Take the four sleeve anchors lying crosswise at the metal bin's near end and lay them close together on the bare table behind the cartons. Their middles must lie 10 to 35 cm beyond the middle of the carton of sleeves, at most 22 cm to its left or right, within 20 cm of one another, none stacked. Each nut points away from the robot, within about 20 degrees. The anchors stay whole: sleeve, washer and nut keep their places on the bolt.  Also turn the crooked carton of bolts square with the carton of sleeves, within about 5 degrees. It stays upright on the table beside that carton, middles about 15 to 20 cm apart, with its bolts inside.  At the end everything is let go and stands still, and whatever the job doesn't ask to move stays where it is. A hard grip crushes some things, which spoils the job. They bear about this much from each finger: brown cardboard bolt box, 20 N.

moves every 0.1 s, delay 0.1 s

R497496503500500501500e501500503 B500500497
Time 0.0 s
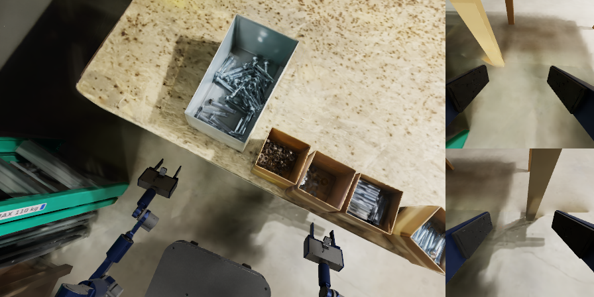C577 R613817232526567569593501464086e569767110 L435815306527566571593502463086e383766186 E500521

R490488510500499504500e504499510 L500497501
R480472521501498508500e507498521 L500497501
R470457529502497512500e510496532 L500498501
R461443532502495514500e512492540
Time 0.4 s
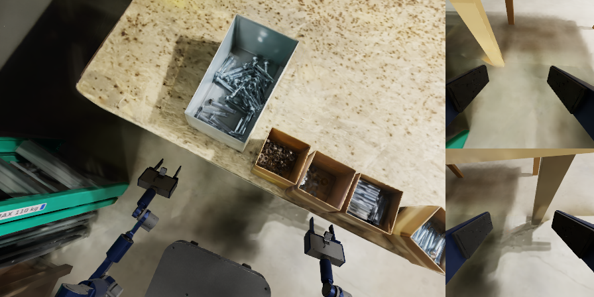C577 R609807241520565573594510466086e573766116 L435815306527566571593502463086e383766186 E500521

R454429531501492515500e514488549
R451419525500490514500e516482554
R449413514499488513500e518475557
R451410501498486510500e519468558
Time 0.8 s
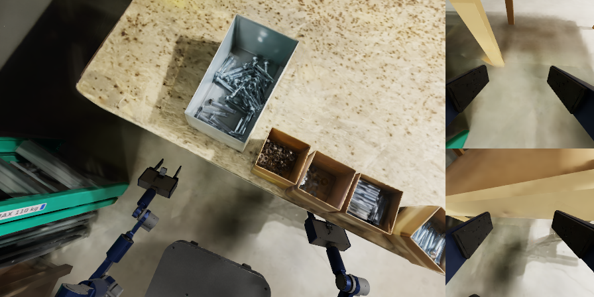C577 R594775259497560580593531480086e586759133 L435815306527566571593502463086e383766186 E500521

R457413487496485506500e520461556
R465417475495485502500e520454554
R475427464494486498500e520449548
R488437456494487494500e520446541
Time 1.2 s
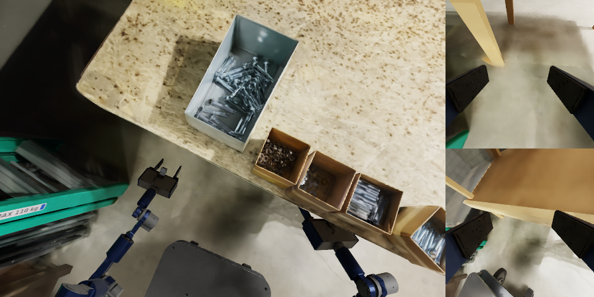C577 R574738259473561574592539500086e602742152 L435815306527566571593502463086e383766186 E500521

R500448452494489490500e519444534
R511459453494493488500e518445527
R520466456495495487500e516447520
R526474461496497486500e515452513
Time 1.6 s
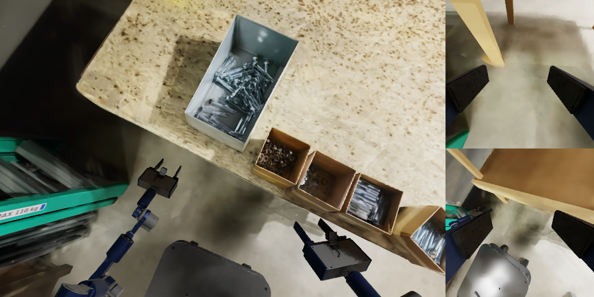C577 R566717239470574561595530510086e614719162 L435815306527566571593502463086e383766186 E500521

R528480467497500487500e512458509
R526484474498501489500e510466505
R521489482499501491500e507475502
R513494490499501495500e504486501
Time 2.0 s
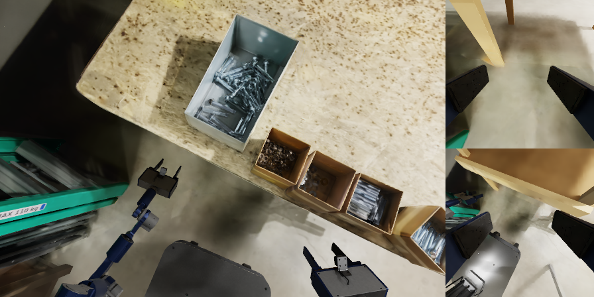C577 R571709223482583552598516509086e620703164 L435815306527566571593502463086e383766186 E500521

R505499497e502495500
hold
hold
hold
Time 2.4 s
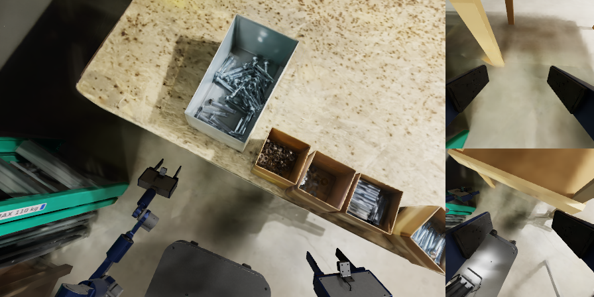C577 R572708221485585551599513508086e621699163 L435815306527566571593502463086e383766186 E500521

hold
R507493504501503499500e502492500
R524472513506511496500e506472501
R543447520511521494500e510451499
R555429519514526494500e513439493
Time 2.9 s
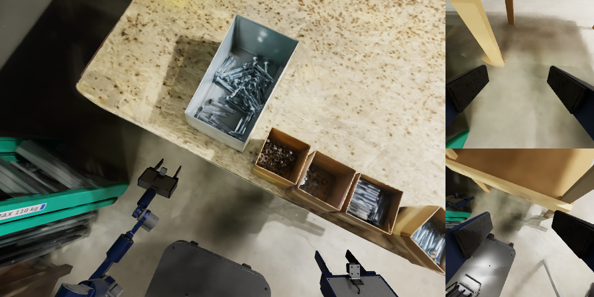C577 R580700221496583556600507497086e623692162 L435815306527566571593502463086e383766186 E500521

R558422511516527496500e514438487
R551430501514525499500e512448484
R533455497509516500500e507467488
R512483498503506500500e503488495
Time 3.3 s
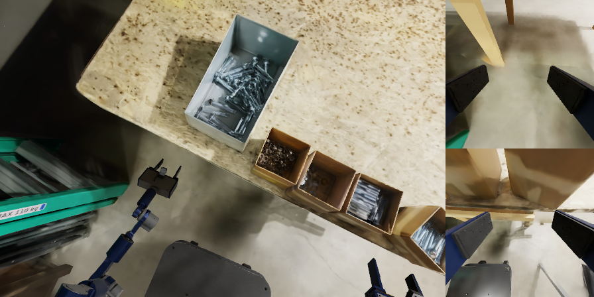C577 R602671216528571565592499461086e625669157 L435815306527566571593502463086e383766186 E500521

R502498499
hold
hold
hold
R502503505500499500481
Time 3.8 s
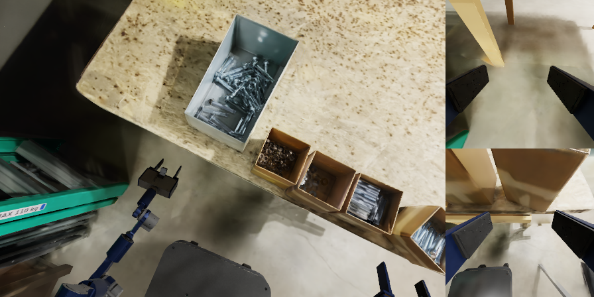C577 R604668215530570564591499458086e626667155 L435815306527566571593502463086e383766186 E500521

R503507509500499500481
R503508511500500501494
R504508511
R504509510500499500500
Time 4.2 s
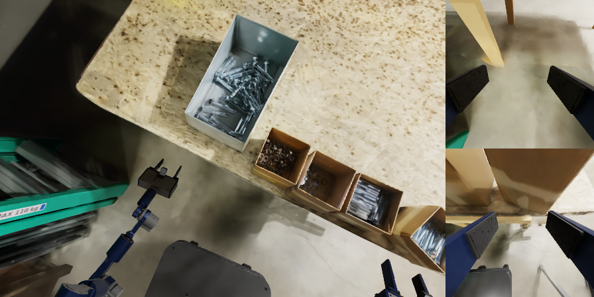C577 R606671218530570564591500458069e627669154 L435815306527566571593502463086e383766186 E500521

R504508510
R503505508
R501502506
R500501507
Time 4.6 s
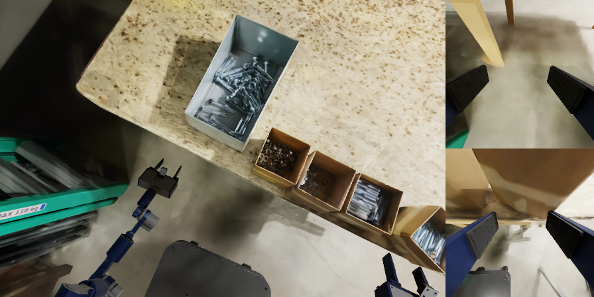C577 R609673221529570565591500459069e628672153 L435815306527566571593502463086e383766186 E500521

R503501508
R506500507
R507500507
R508500507
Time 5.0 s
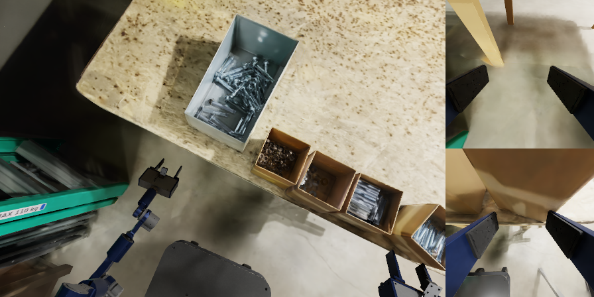C577 R611673223529570565591500459068e629673152 L436815306527566571593502463086e383766186 E500521

R508501507
R508501508
R507500508
R506500508
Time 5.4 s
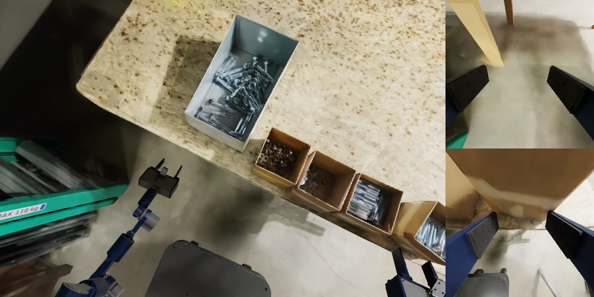C577 R616673224529570565591500459068e630674150 L436815306527566570593502463086e383766187 E500521

R506501508
R506501508
R506500508
R506500508
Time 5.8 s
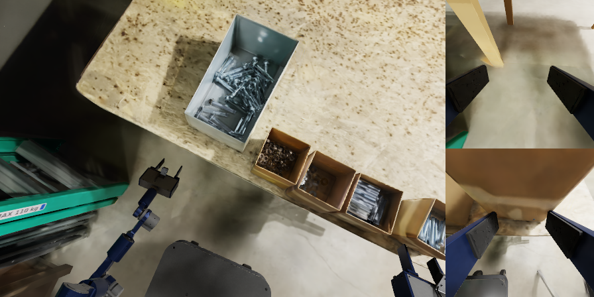C577 R619673226529570565591500459067e630674149 L436815306527566570593502462086e383766187 E500521

R503500505
R503501505
R504500507
R503500506
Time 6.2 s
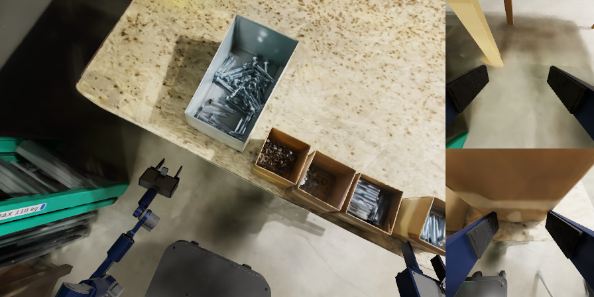C577 R622673228529570565591500459067e631675149 L436815306527566570593502462086e383766187 E500521

R501501505
R500500506
R501500504
R501501501
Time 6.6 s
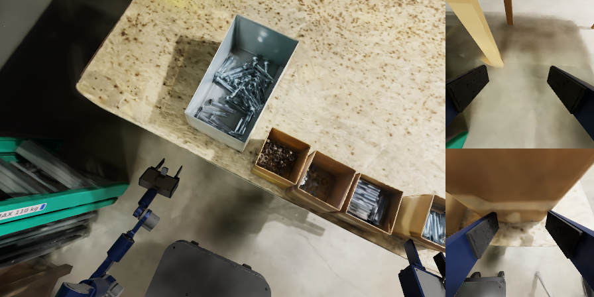C577 R623673229529571564591499459067e631675149 L437815306527566570593502462086e383766187 E500521

R500497496
R499494491
R499493489
R500493489
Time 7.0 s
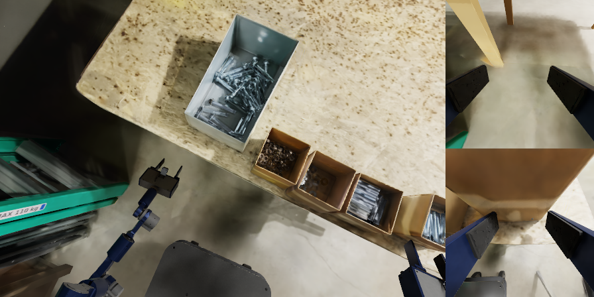C577 R622672228530571564591500459067e631674149 L436815306527566570593502462086e383766187 E500521

R500496493
hold
hold
hold
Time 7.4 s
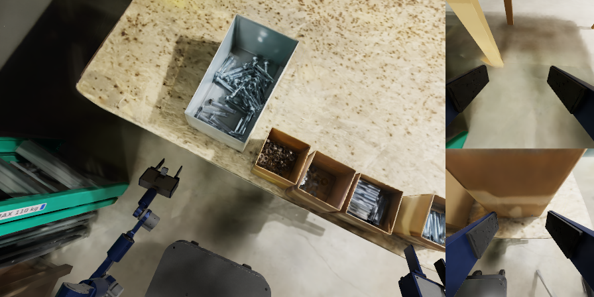C577 R621671226529571565591500459067e630672149 L436815306527566570593502462086e383766187 E500521

R494490501500499500500e494494504
R478464500501495501500e477477511
R459440495502491502500e460459515
R448431486501489501500e449448511
R449440479499489499500e450449504
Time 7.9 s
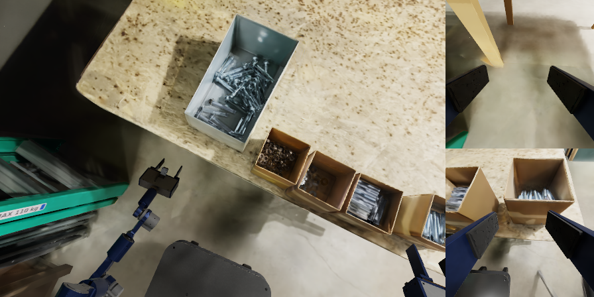C577 R610653229523570568594501467067e622661156 L436815306527566570593502462086e383766187 E500521

R464461481499493498500e465465498
R485485491500497499500e486486498
R497497498
hold
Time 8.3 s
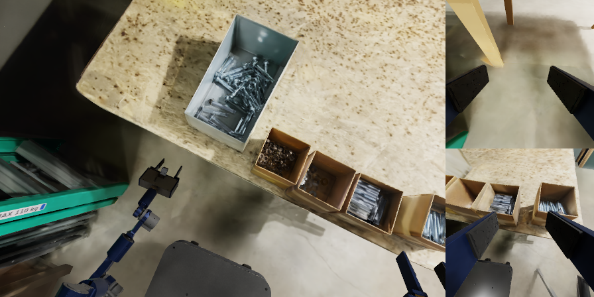C577 R596639228518570569597500475067e610648162 L436815306527566570593502463086e383766187 E500521

hold
hold
R494498500498496498518
R488496499496492497518
R487495499495491497505
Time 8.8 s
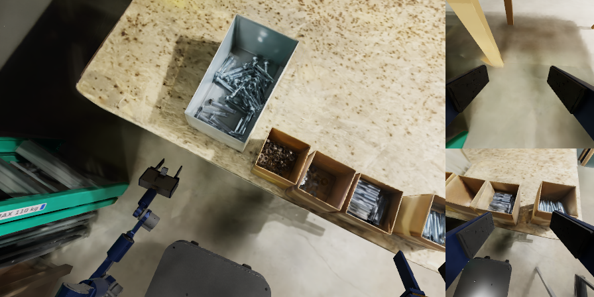C577 R596639228515572567598499479083e609647162 L436815306527566570593502463086e383766187 E500521

R491496499496494497500
R490496499497494497500
R487495499496491497500
R487495498495491497500
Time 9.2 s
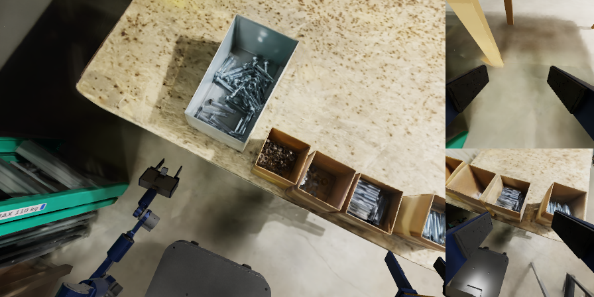C577 R591637229509577563599495491085e604642162 L436815306527566570593502463086e383766187 E500521

R491496499496494498500
R491497499496494498500
R488495498496492496500
R486495499495491496500
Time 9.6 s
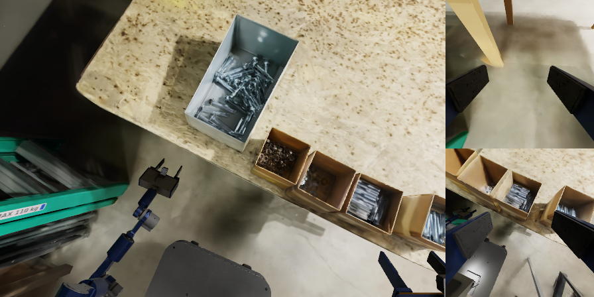C577 R586636231503582557600494503085e599637162 L436815306527566570593502463086e383766187 E500521

R490497499496493498500
R491496498497494498500
R488495499496492497500
R486494498495491496500
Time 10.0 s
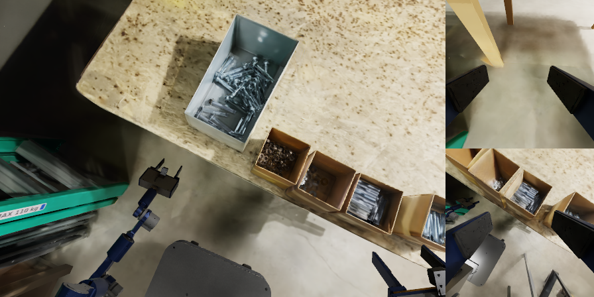C577 R582634232498586551598492516085e590629159 L436815306527566570593502463086e383766187 E500521

R491497498496494497500
R489495497497494498500
R488495498495492497500
R487493499494491496500 L500498500
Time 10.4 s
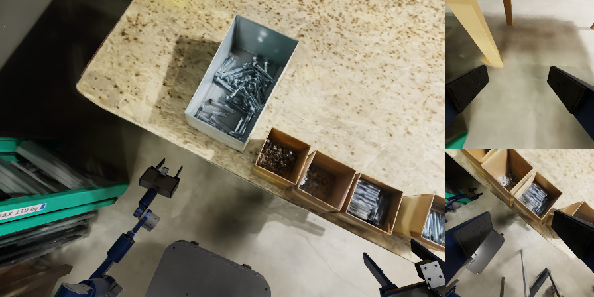C577 R577632233495589545596491528085e577618155 L437815306528565571593502462086e384764186 E500521

R490494500496493497500
R491494499495494497500 L500503499
R489494499495492497500 L500506499
R489493499495492497500 L501507499
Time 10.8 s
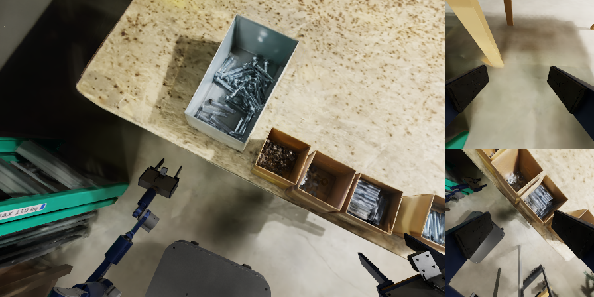C577 R573630235492593537592492539085e575611159 L436813306527566570593502462086e385755186 E500521

R491494499496494497500 L501508499
R491495500496494497500 L501508499
R492495499497494498500 L501509499
R493495499497495498500 L502509498
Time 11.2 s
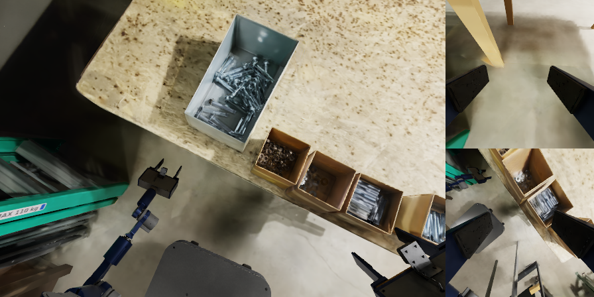C577 R569629236490595530587494549085e573605164 L436813306527566570593502462086e388746186 E500521

R493496500497495498500 L502509499
R494496500497495498500 L502509499
R495496499498496498500 L501508499
R496497499499498499500 L502507499
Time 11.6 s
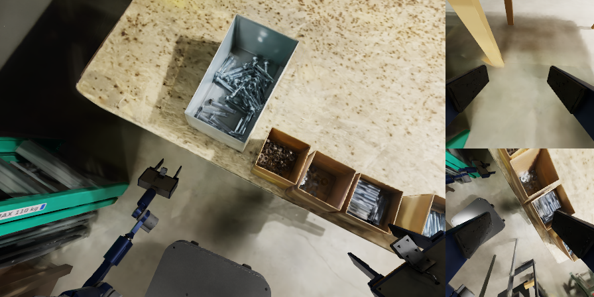C577 R567627237489596524583495555085e572601167 L436813306527566570593502463086e392739187 E500521

R496498499498498499500 L502508499
R496498500498497499500 L501508499
R496496500498497499500 L501505499
R496498500498497498500 L501505500e510485509
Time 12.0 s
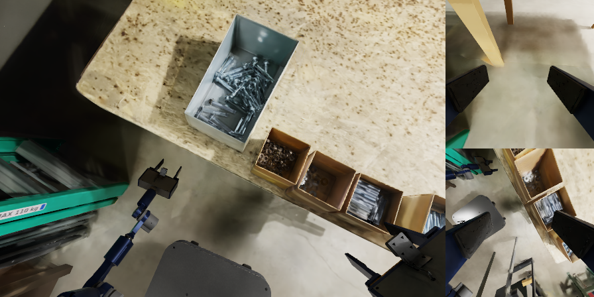C577 R565627238489597521581497559085e571598168 L436814305527566570593502462086e394735187 E500521

R496496499499497499500 L501502500
R496497499498497499500 L501505499
R496497500498497499500 L501504499
R496497500498497499500 L501504499
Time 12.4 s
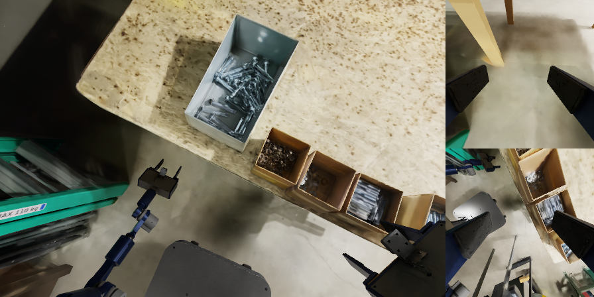C577 R563626238489598518578498562085e570596170 L435814305527566570593502463086e398730189 E500521

R496498500498497498500 L502503500
R496497499499497498500 L503503500
R497497499 L503504500
R498499500 L502506499e505493508
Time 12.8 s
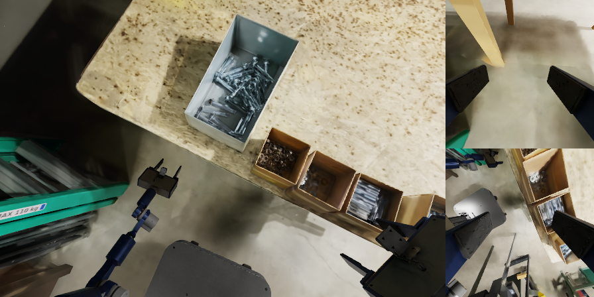C577 R562625239489598515575498566085e569593172 L436814306527566571593502463086e401725190 E500521

L501506499e505493507
L501502500
L501502499
L501502499
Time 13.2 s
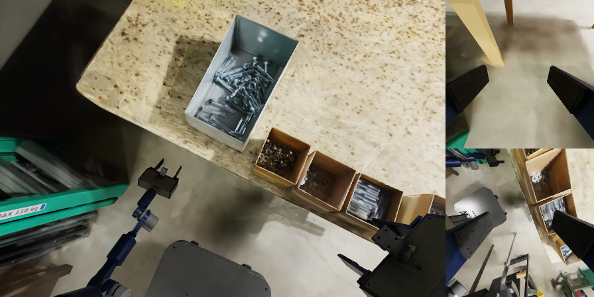C577 R561626238489598514575499567085e569593172 L436815306527566571593502463086e402724191 E500521

hold
hold
B505502505
B509504510
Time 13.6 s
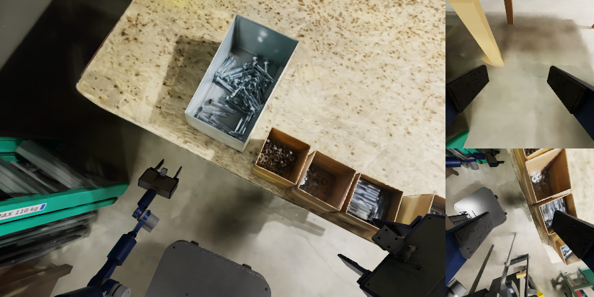C577 R561626238489598514574499567085e569593173 L436815305527566570593502462086e402724192 E500521

B513507514
B516509517
B517509518
B518510518
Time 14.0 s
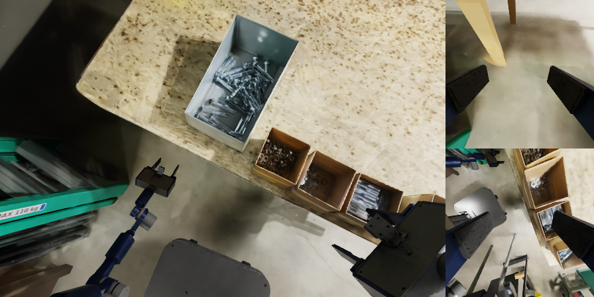C577 R558626244489598513573499569085e568593178 L431815307525566571594502465086e401724193 E500521

B518509518
B518510518
B517510518
B517510518
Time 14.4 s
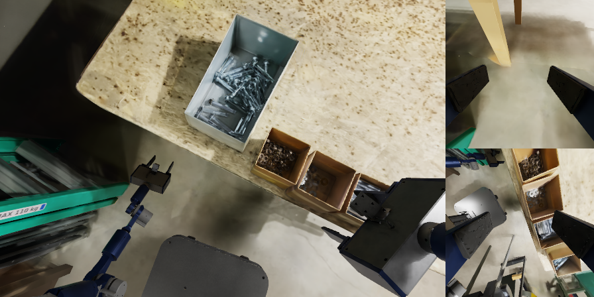C577 R554626252488598513570499571085e565593186 L425815311523566572595502468086e399724195 E500521

B517509518
B517509518
B518509518
B518510518
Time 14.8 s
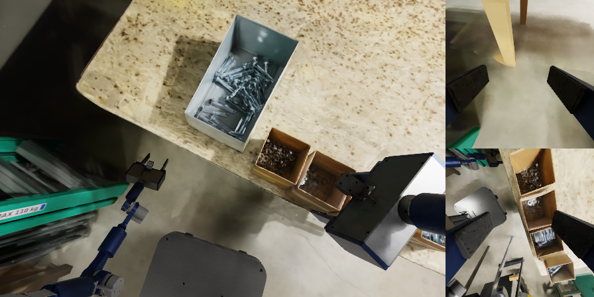C577 R549626260488598512568499574085e563593195 L418815314520566573596502472086e396724198 E500521

B518510518
B517510518
B517509519
B517509519
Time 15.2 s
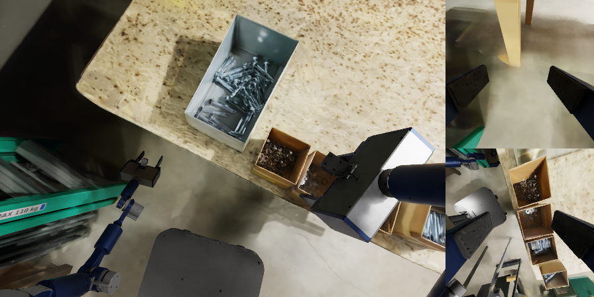C577 R543626267487598512565499576085e560593203 L411815317518566573597502475086e393724200 E500521

B517509518
B518509518
B518510518
B518510518
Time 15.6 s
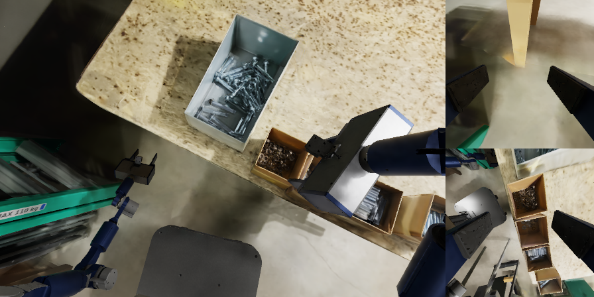C577 R538626275487598512562499578085e557593211 L404815320515566574598502479086e390724202 E500521

B517510518
B517509518
B517509518
B517509518
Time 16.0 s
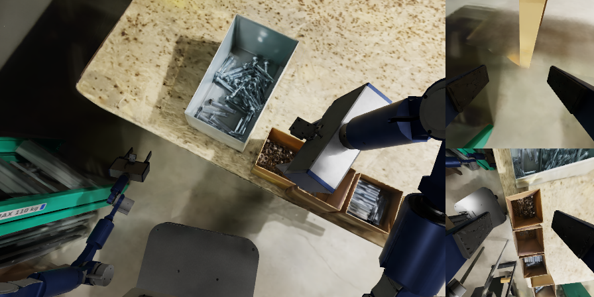C577 R532626282487598511559499580085e553593219 L396815322512566574598502482086e387724204 E500521

B518509518
B518509518
B518509519
B518510518
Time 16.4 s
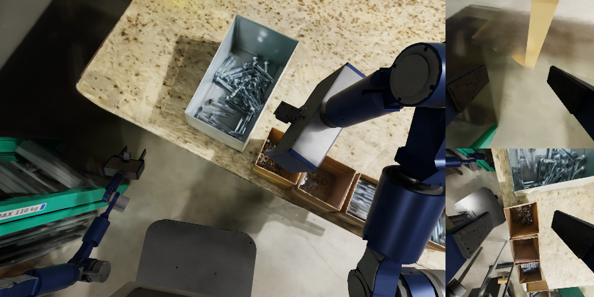C577 R527626289486598511557499582085e550593227 L389815324510566575599502486086e384724206 E500521

B518510518
B517510518
B517509518
B517509518
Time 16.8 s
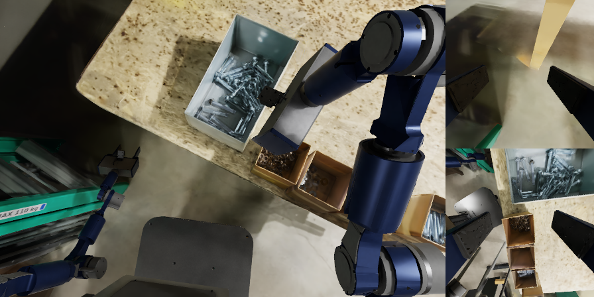C577 R520626296486598510554499584085e546593235 L382815326507566575599502489086e381724208 E500521

B518509519
B518509519
B518509518
B518509518
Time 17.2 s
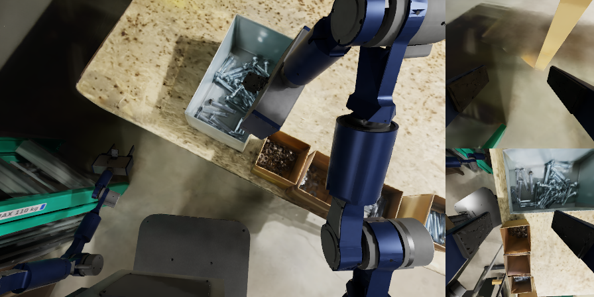C577 R514626303486598510550499586085e542593242 L374815328504566575600502493086e378724209 E500521

B518509518
B518509518
B517509518
B517509518
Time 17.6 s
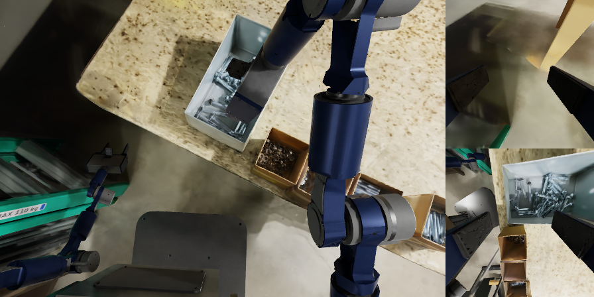C577 R507626309485598509547499588085e537593250 L367815330501566575600502496086e375724211 E500521

B517509518
B518509518
B518509518
B518509518
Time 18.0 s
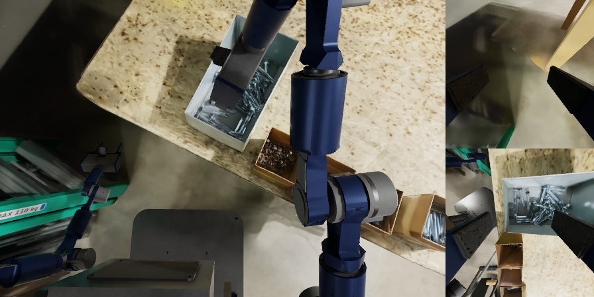C577 R500626315485598509544499590085e533593257 L359815331499566575600502500086e371724213 E500521

B513507513
B509505508
B505502504
hold
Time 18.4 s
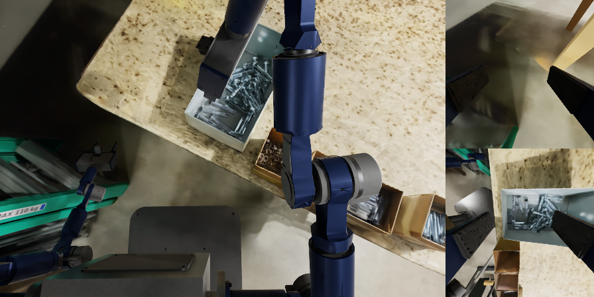C577 R495626320485598508542499591085e529593262 L354815331497566575600502502086e369724214 E500521

hold
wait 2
R500499502500501501500e501502502
R501501507501502502500e505509509
R502503511502503504500e509518516
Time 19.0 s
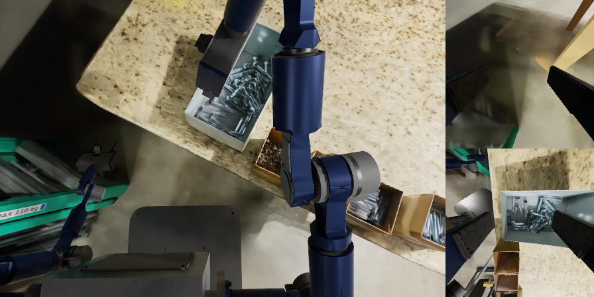C577 R495625321484598509543498590085e529594264 L354815331497566575600502503086e369724214 E500521

R502508511501503504500e514525521
R502515506e513529521
R500521500500499500500e516533522
R500525495500496498500e517533519
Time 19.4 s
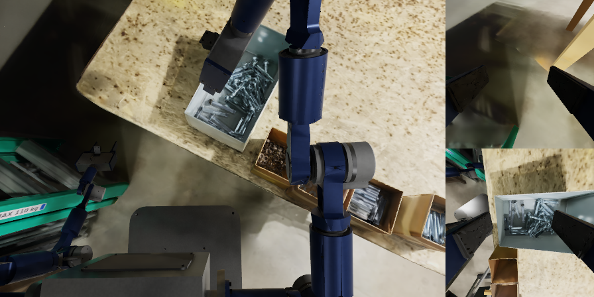C577 R495630324480597512545499589085e533604271 L353815331497566575600502503086e369724214 E500521

R501525492499495497500e513526514
R501516494499497498500e508516508
R501506497e503505503
hold
